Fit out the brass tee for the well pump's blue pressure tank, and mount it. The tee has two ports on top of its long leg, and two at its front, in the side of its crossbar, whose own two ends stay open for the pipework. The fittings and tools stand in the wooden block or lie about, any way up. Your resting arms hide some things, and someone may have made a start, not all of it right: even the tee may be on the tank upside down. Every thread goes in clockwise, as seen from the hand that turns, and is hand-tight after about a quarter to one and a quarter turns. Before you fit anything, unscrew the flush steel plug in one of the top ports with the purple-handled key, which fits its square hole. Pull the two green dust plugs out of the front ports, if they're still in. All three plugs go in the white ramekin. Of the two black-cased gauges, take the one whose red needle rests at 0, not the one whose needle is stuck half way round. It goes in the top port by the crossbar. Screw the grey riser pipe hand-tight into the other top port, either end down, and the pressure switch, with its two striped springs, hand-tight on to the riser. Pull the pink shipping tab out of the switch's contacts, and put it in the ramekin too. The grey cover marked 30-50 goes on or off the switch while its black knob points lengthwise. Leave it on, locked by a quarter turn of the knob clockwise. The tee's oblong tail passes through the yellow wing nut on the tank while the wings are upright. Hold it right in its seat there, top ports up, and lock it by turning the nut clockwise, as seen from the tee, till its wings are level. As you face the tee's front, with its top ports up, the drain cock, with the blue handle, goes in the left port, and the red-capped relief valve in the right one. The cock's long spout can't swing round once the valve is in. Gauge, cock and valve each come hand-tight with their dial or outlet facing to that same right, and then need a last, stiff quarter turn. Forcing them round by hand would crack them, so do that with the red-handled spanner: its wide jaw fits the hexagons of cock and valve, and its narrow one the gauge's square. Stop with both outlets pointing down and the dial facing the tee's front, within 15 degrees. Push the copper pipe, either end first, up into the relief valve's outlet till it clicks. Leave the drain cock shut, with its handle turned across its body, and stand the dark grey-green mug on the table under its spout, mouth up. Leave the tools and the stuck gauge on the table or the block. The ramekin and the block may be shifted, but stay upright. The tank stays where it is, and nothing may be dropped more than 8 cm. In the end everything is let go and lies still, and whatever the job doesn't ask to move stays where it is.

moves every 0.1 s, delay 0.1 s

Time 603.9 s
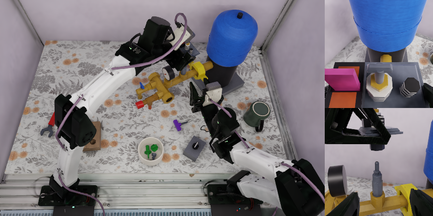C560 R536671378471488595596497529048 L526660404571547552556505417080

L505502492498504501490
L505502492498504500490
L504501494499503500490
L501502497
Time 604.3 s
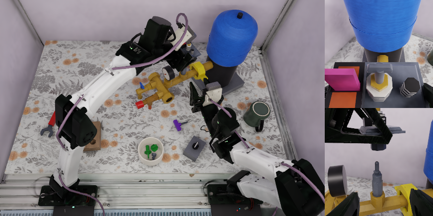C560 R536671378471488595596497529048 L527660402573548549554504416080

L500502499
L499502500
L499502501
L499502501
L499502501
L499502501
L499502501
L499502501
L499502501
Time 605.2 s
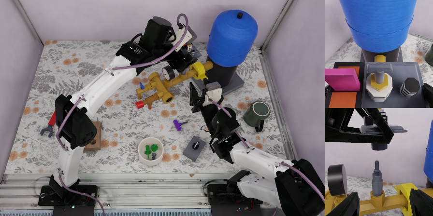C560 R536672378471488595596497529048 L527660402573548548553504415080

L499502501
L497502503
L495501505500500499490
L495503505
L497505503
L497503503
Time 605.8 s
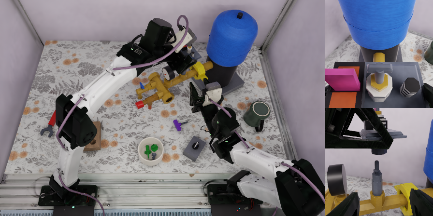C560 R536672378471489595596497529048 L527662401573550547552503415080

L496499503502499498490
L496492503503499497490
L496492501503500498490
L496493500
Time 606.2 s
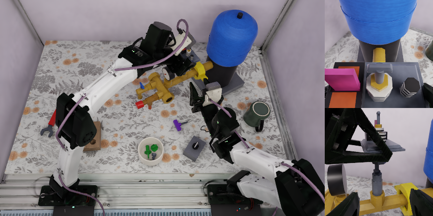C560 R536672378471489595596497529048 L527666402573550546552503415080

L496494500
L496495500
L496495500
L496495500
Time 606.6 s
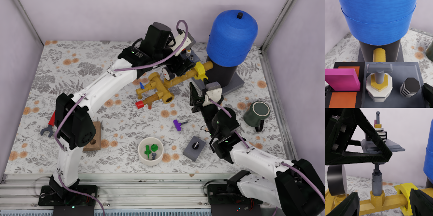C560 R536672378471489595596497529048 L527666402573549547552503415080

L496495500
L496495500
L496495500
L496496500
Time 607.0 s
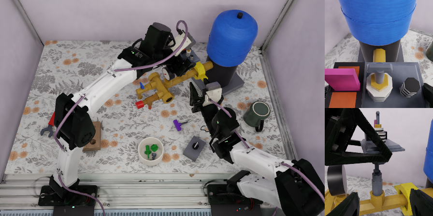C560 R536672378471489595596497529048 L527666402574549547552504415080

L496496500
L497495500
L498492500
L499491499
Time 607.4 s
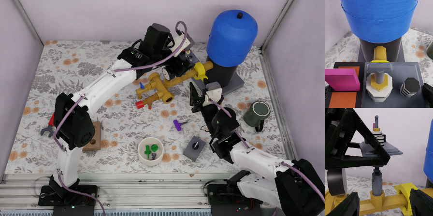C560 R536672378471489595596497529048 L526667402573550547552503415080

L499491499
L499491499
L499491499
L500492500
L501494501502499498490
L501498501
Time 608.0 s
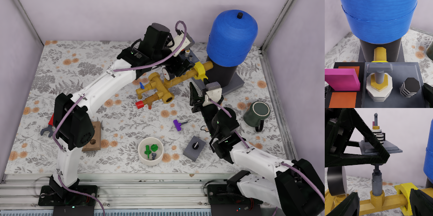C560 R536672378471489595596497529048 L526667402573549547552504415080

L501502502
L501506502
L502511503
L502514503
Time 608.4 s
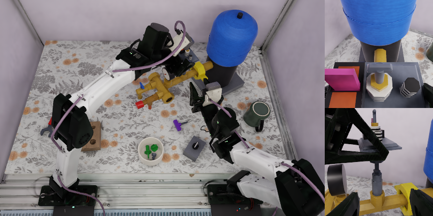C560 R536672378471489595596497529048 L526666401574548547552504415080

L502514503
L502510503
L501508503
L501508502501500499490
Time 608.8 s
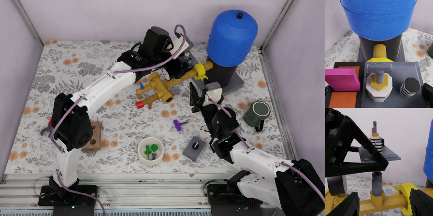C560 R536672378471489595596497529048 L526669402574549547552504415080

L500509502
L501508502
L501507502
L501507501
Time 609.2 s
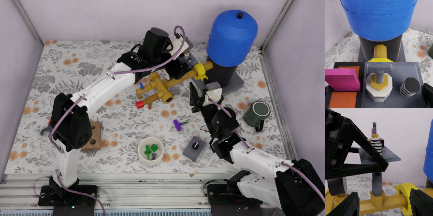C560 R536672378471489595596497529048 L526670402574548548552504415080

L501507501
L501507501
L500507501
L501507501
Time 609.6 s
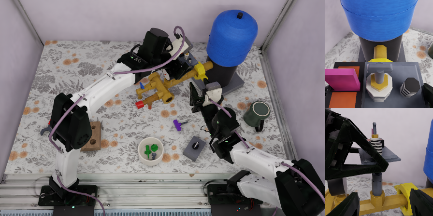C560 R536672378471489595596497529048 L526670402574547548552504415080

L500506501
L500506501
L501506501
L500506501
L500506501
L500506501
L500506501
L500505501
L500505501
L500505501
L502508496498505502490
L503510492497510503490
L504511489497514504490
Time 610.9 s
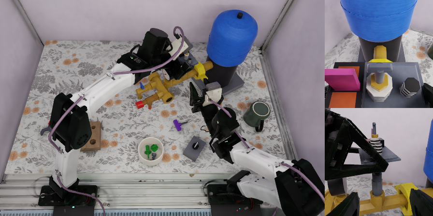C560 R536672378471489595596497529048 L526670402575546547551505414080

L504511489496513503490
L503510491495515503490
L503509493495516503490
L503508495495515503490
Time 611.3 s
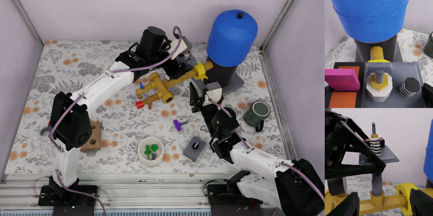C560 R536672378471489595596497529048 L526670401579546541543506410080

L502507498496513502490
L502505500498510502490
L502505500498507501490
L502505500498504501490
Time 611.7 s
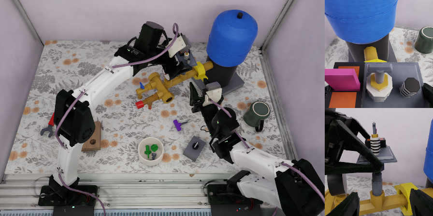C560 R536672378471489595596497529048 L526670401583547532533505406080

L502505500498503501490
L502505501498502501490
L502505501498502501490
L502505501
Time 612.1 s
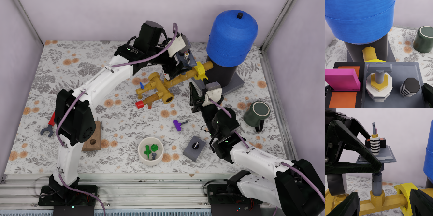C560 R536672378471489595596497529048 L526670401583547530532505405080

L502505500
L502505500
L502504500
L502504500
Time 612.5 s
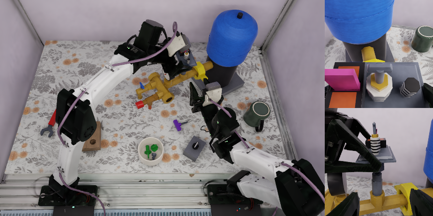C560 R536672378471489595596497529048 L526670401583547529530504405080

L501504500
L501504500
L501504501
L501504501
L501504501
L501504501
L500506500498500502490
L499508499497500502490
L499509499496500502490
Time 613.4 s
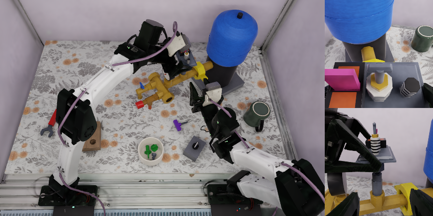C560 R536672378471489595596497529048 L526670401583547528530503405080

L499509499496500502490
L499509500496500503490
L500509500496500503490
L499509501496499503490
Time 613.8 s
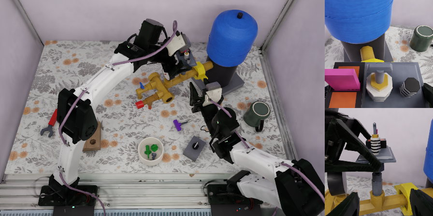C560 R536672378471489595596497529048 L526670402584548527529502404080

L499509501497499502490
L498509501498498502490
L498509501498498502490
L498509501498498502490
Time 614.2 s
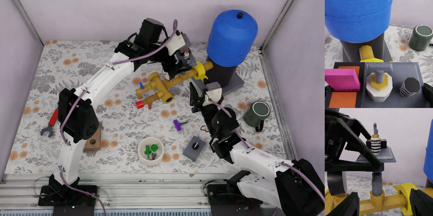C560 R536672378471489595596497529048 L526670402584549526529501404080

L498509501498498502490
L499509501
L499508501
L499508500
L499508501
L499508500
L499508501
L499508501
L500504500499500501490
L501501499500500500490
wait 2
L501501500500500500514
L501501500500500500507
L501501500500500500507
L500494497
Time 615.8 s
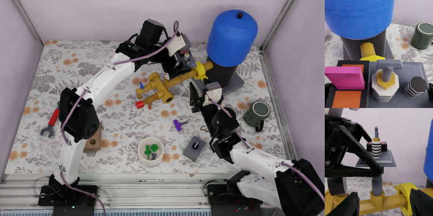C560 R536672378471489595596497529048 L527673403582550526530500405088

L499484496502501498500
L499484496502501498500
L499485496502501498500
L499485496502501498500
L499485496502501498500
L499486496
L499486496
L499486496
L499487497
L500488497
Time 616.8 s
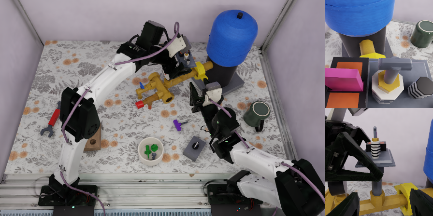C560 R536672378471489595596497529048 L527674402582551526530500405087

L500492498
L501496499
hold
hold
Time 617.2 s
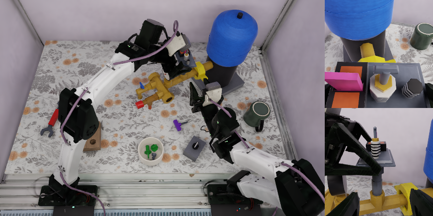C560 R536672378471489595596497529048 L526671402583550526530501405087

hold
hold
hold
L501502500
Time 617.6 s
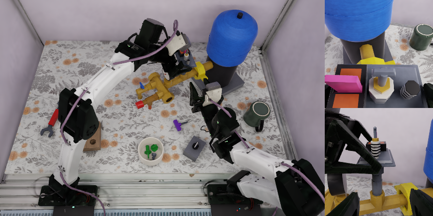C560 R536672378471489595596497529048 L526670402583549526529501404087

L501503501
L501503501
L500503501500500500506
L500503501500500500506
L501503501500500501505
L500503501
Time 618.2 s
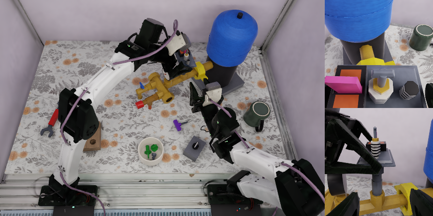C560 R536672378471489595596497529048 L527670402583549526529501404092

L500503501
L500504501
L495502498
L490500496498500501500
L486491494499502500500
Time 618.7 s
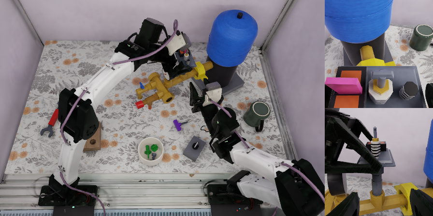C560 R536672378471489595596497529048 L527670402583549526529502404092

L481483491499503499500
R499513501495499497500 L474474487501505495500
R499525501490499494500 L466466489504506492500
R499529500485499492531 L455469489503506490500
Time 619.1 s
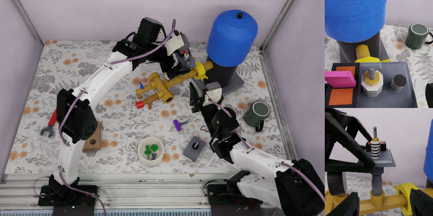C560 R536672378471489595596496529048 L524668399585549522525501403092

R499529499482499491531 L451475492504506489500
R499522498483499493521 L457486494502506491500
R499508498485499495500 L458494495501506491500
R499500498485499496500 L458499495501505492500
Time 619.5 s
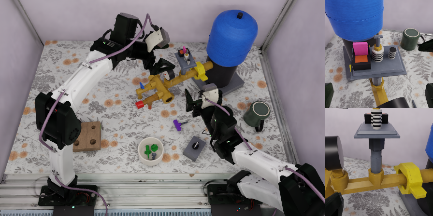C560 R536680378471505596595492529079 L510661397589541520522501402092

R499497497485499497500 L454503493500505492500
R499498497487499498500 L463499494501504493500
R499499497486499497500 L463493494502505491500
R499499497484499497500 L462494492502506490500
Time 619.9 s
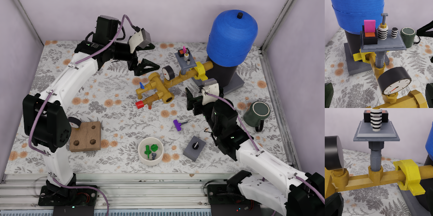C560 R536678377471516595595492530079 L498662397592535518520498402092

R498494497484498497500 L459497491501506490500
R497489499482499497500 L454498493501505490500
R497491500478499496500 L456496492502505490500
R496494503474500495500 L471496490502505493500
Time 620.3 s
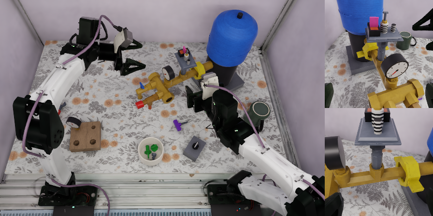C560 R536674378472528592595492531079 L485662397595527516518498402092

R495499504471500494500 L484497490501504495500
R493498509472501494500 L495498490500503497500
R492496511475501495500 L497501491499502498500
R494498508481501497500 L497502492
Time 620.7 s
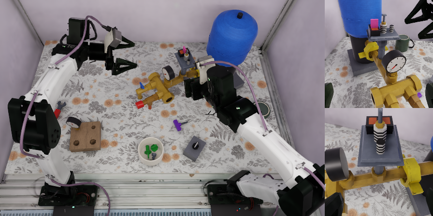C560 R533667382474547585594493532079 L480660396596523515515500401092

R495499507484501497500 L497502493
R496501506485501498500 L498502495
R495497509486501498500 L499501497
R496496508488501499500
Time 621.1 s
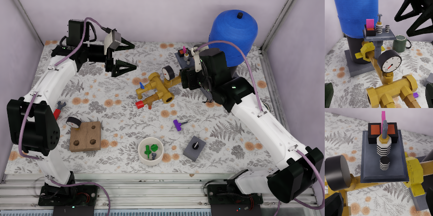C560 R530665387477558578594494532079 L480660395597522513514499401092

R497499504490501500500
R498500501491501500500
R498500502492501500500
R498498504493501500500
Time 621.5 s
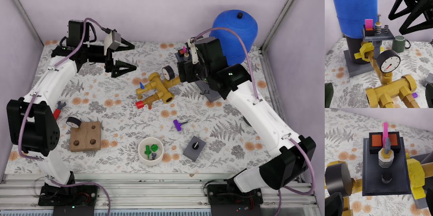C560 R529664390479564574594494532079 L480661394597522513514499401092

R498497504494502501500
R498498504494502501500
R499498501495501501500
R499499500496501501500
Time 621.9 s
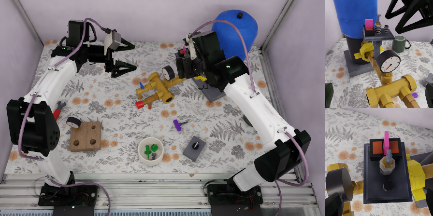C560 R528663392480567572595495532079 L480660394597522513514499401092

R501501498497501501500
R501500498497501501500
hold
hold
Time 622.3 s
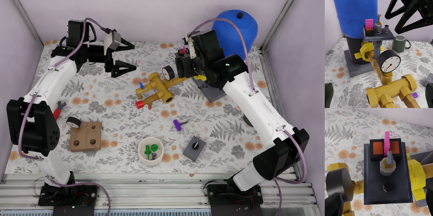C560 R528663392480568571595495532079 L480660394597522513514499401092

hold
hold
hold
hold
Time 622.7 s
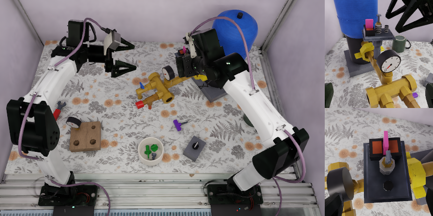C560 R528663392480569570595496531079 L480660394597522513514499401092

hold
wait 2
R498497504504497501500
R496494509508494502500
R497497510508493502500
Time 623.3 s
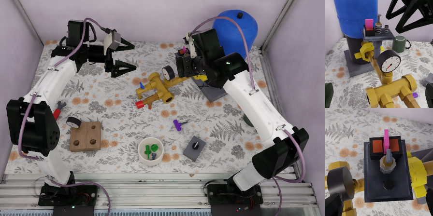C560 R528663392479569570595497531079 L480660394597522513514499401092

R499503509507493500500
R498506507505495499500
R496506507505496499500
R495507509504497500500
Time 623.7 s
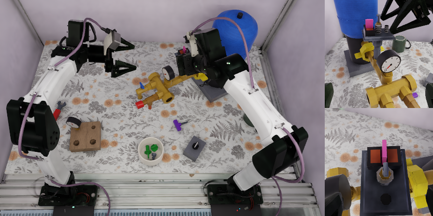C560 R528664395476566571594497534079 L480660394597522513514499401092

R495512511503497499500
R495515510501497499500
R495518510500498498500
R495519509500498498500
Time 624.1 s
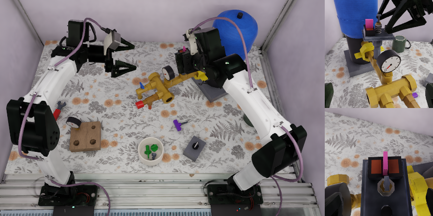C560 R527664398475563573594497535079 L480660394597522513514499401092

R496518508500498497500
R497516506500498498500
R498516506500498497500
R498516505500498497500
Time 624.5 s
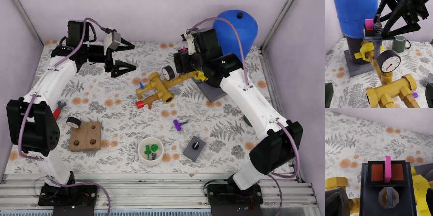C560 R526666400475564573594497535079 L480660394597522513514499401092

R498515504500498497500
R499514502499498498500
R499513501499498498500
R500512500
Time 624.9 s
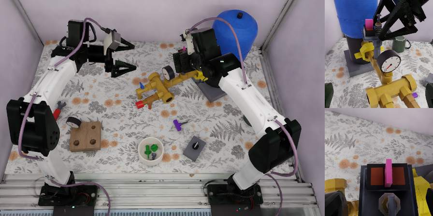C560 R525667401475564573594497535079 L480660394597522513514499401092

R499512500500498498500
R499511500500498498500
R499510500
R499503500
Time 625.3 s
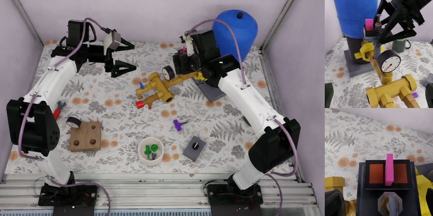C560 R525670401475565572593496536079 L480660394597522513514499401092

R499499501501499499460
R500499500501500500460
R500499499500500500460
R500500499500500500460
